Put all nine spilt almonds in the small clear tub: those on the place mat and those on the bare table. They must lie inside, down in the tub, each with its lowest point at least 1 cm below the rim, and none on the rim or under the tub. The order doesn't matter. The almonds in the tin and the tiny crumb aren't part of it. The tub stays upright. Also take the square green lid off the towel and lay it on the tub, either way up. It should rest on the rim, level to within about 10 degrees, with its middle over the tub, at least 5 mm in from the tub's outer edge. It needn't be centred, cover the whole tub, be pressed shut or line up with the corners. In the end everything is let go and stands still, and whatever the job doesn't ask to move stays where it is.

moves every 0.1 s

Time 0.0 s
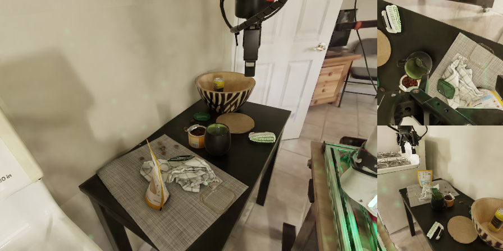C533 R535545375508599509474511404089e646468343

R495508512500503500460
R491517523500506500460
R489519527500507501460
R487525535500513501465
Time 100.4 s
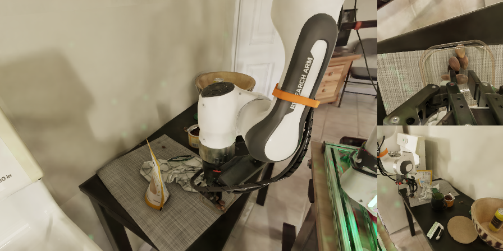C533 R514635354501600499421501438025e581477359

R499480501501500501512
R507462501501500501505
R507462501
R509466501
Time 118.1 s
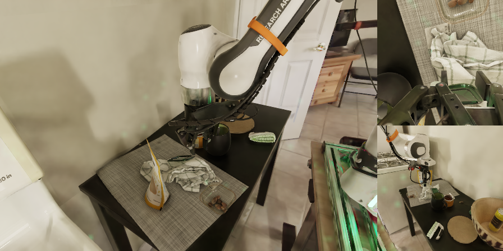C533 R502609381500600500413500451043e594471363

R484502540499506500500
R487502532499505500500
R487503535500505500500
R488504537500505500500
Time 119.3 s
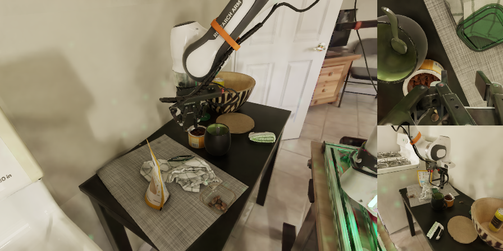C533 R496610414500600500406500467043e584477373

R490505543499506500500
R491505534499505500500
R491506537499505500500
R490507538500505500500
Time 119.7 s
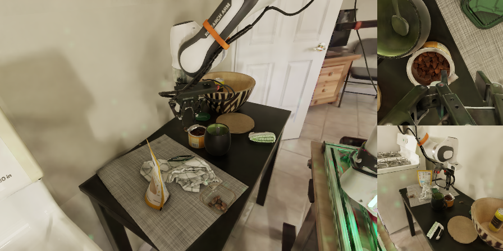C533 R494611426500600500404500473043e581480378

R489508543500506500500
R491507535500505500500
R491510536500505500500
R490513538500505500500
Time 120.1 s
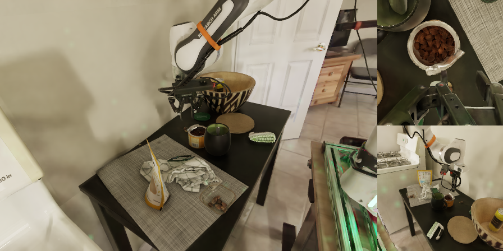C533 R493612438500600500402500479043e578485382

R489515542500506500500
R491513534500505500500
R491520533500505500500
R491525533499506500500
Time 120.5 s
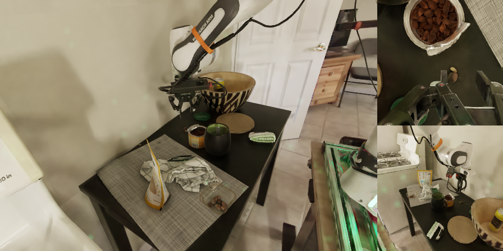C533 R491616448500600500401500484043e574490387

R491529533499506500500
R492525529500505500500
R493526522500503500500
R493525515
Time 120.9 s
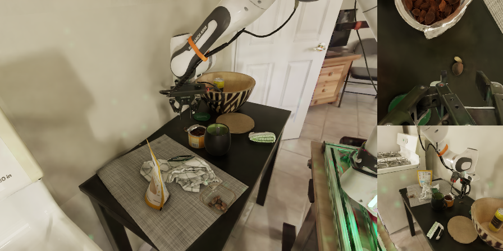C533 R491624456500600499401500489043e570497392

R493523510
R494520508
R494517508
R494514508
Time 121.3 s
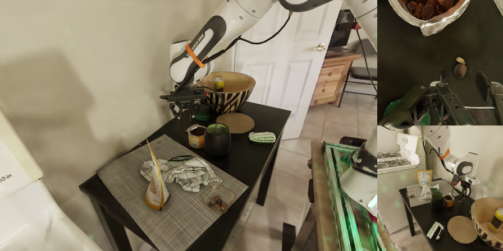C533 R491630457502600498401501490043e568501394

R494512508
R494511507
R494511507
R494511507
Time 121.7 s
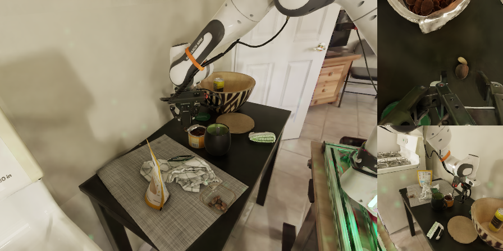C533 R491633458502600498401502490043e567503395

R494508506502501502500
R494506505502501502500
R494504505502501502500
R494502504502501502500
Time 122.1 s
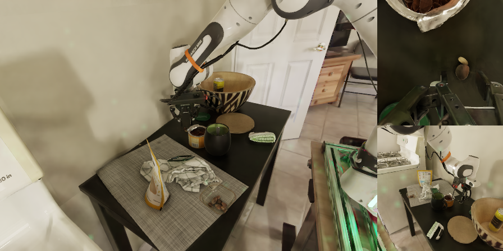C533 R491634459502600498401502490043e566504395

R494502504502501502500
R496502503
R497502502
R499501501
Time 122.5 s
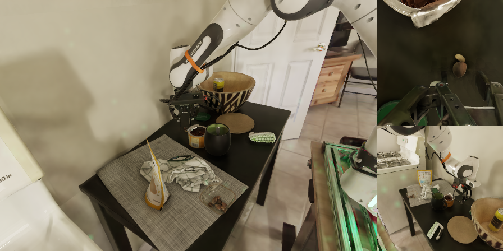C533 R489634460500600499401500490043e566505396

hold
hold
hold
hold
